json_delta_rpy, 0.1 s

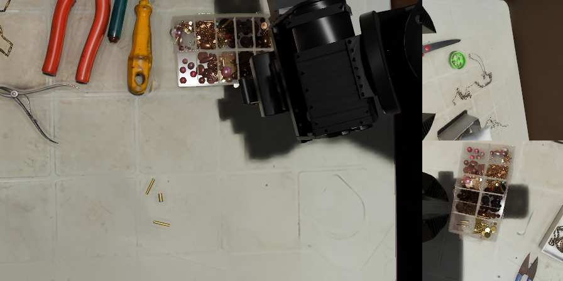R 363 -131 49, 1 0 -100, 25 -97 0, 16. L 471 339 155, 79 -21 -58, -27 -96 -2, 94. Camera 311 -3 727, -1 -9 -100, 0 -100 9

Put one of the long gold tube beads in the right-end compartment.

{"right": {"position": {"x": -20.4, "y": 16.5, "z": -0.4}, "rotation": {"roll": 0.1, "pitch": 0.3, "yaw": 7.2}, "grip": 0.18}}
